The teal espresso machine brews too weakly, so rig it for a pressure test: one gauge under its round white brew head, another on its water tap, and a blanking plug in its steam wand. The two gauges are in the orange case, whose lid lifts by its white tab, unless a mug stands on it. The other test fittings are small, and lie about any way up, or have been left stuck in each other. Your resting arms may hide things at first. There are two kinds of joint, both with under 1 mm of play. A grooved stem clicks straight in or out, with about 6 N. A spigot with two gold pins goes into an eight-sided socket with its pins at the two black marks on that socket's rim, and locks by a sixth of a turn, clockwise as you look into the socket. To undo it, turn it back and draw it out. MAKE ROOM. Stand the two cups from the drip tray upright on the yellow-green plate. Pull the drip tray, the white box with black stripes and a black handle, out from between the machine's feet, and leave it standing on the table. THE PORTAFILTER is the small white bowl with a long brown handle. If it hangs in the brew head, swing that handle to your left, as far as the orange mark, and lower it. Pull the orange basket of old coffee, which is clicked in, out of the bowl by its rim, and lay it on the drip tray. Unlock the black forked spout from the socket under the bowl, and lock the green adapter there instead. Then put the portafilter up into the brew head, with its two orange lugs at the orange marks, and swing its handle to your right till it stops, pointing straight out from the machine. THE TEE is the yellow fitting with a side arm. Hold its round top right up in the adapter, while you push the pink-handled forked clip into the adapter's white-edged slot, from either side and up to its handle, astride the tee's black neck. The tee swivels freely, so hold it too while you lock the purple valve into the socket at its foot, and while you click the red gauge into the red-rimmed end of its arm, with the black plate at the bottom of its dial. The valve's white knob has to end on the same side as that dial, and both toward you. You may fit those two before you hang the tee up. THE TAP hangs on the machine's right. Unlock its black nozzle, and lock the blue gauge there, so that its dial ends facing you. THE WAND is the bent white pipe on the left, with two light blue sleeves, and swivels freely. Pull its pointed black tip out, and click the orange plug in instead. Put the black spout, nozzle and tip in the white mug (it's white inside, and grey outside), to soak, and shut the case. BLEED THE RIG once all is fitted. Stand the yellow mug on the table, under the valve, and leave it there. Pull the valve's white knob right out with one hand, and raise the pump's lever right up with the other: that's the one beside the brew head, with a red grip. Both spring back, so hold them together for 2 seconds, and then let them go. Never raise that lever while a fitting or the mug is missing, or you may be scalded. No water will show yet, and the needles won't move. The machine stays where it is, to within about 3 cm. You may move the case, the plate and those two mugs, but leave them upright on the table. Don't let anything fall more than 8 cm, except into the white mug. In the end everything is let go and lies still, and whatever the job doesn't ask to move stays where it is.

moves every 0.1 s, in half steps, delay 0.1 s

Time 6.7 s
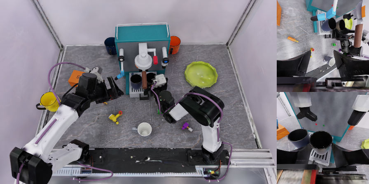C560 R511713390468501595595499532068 L469694357544565562585447496084

R500496500501500502460
R500496500501500502460
R500496500501500502460
R500496500
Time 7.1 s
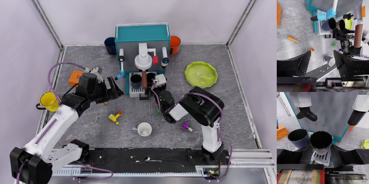C560 R511713390468501595595499532062 L469694357544565562585447496084

R500496500
R500496500
hold
R500496500
hold
hold
R500496500
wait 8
R498484501
R498470501503500501490
R498466501
R498472501
R498492501
